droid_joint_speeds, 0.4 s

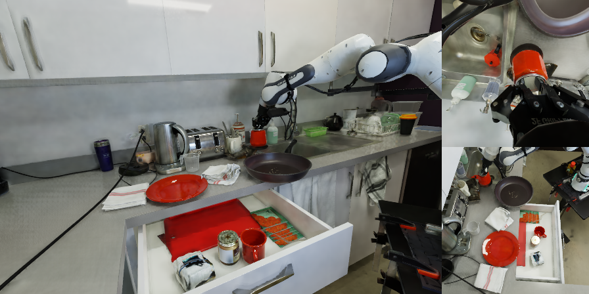R joints -23 40 -4 -72 5 137 -3, 761 -374 170, 39 -18 -91, 43 90 0, 35. Camera 359 699 381, 51 -82 -25, -86 -51 -7

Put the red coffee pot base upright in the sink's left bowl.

[-0.25, 0.17, -0.05, 0.23, 0.07, -0.05, -0.05, 0.35]
